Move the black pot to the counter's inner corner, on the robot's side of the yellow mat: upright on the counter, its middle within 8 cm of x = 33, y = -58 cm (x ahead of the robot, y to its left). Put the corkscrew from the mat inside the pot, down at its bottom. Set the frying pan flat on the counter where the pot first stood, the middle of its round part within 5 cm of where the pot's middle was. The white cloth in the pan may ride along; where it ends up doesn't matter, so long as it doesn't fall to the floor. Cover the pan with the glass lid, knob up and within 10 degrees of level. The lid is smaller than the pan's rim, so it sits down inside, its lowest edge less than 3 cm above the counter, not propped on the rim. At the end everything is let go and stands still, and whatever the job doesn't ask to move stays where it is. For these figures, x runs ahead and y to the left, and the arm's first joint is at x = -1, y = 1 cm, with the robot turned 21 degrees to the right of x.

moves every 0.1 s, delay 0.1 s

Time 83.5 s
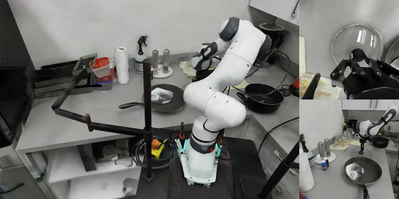C539 R592715551500600500411500455045e603581457

R499505502
R499505502
R499505501
R500505501
R502496500
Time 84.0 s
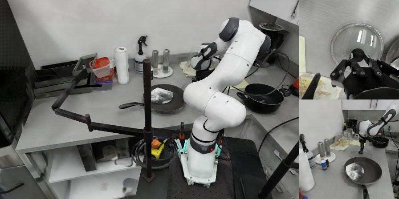C539 R592715552501600500411501455045e603581457

R505487500
R508474501
R511460501
R511461501
R507464498
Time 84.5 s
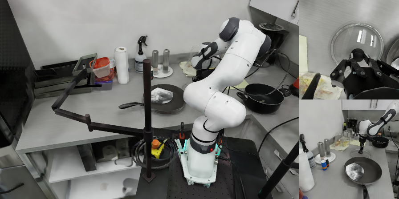C539 R594713553501600501410501456045e603581457

R504469494
R501474492
R500476492
R500476492
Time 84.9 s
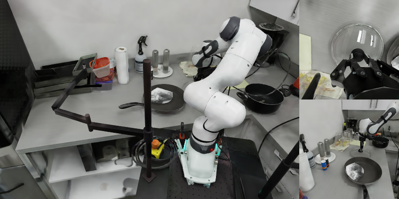C539 R595711554501600501410501457045e603580456

R501478493
R502482494
R501489494
R500497495
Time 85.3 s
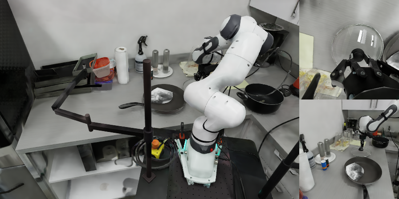C539 R595705554500600500410500455045e602577454

R499502497
R499504499
R500503502
R501502504
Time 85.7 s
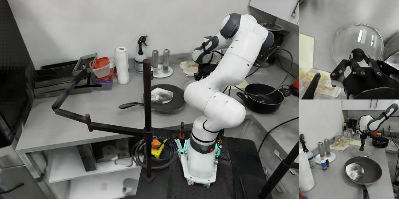C539 R595704552501600499411500455045e602576453

R501501505
R500501505
R500501505
R500501505
R500501504
R500502504
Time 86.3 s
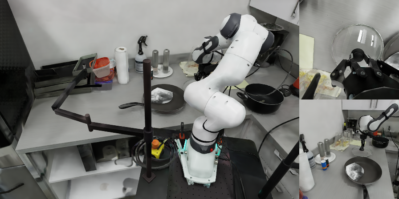C539 R595704552501600499411500455045e602576453

R500502503
R500502503
R500502502
R500502502
R500502501
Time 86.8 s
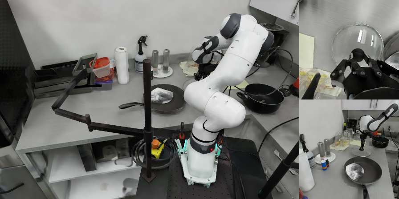C539 R595704552500600500411500455045e602576453

hold
hold
hold
R497483499
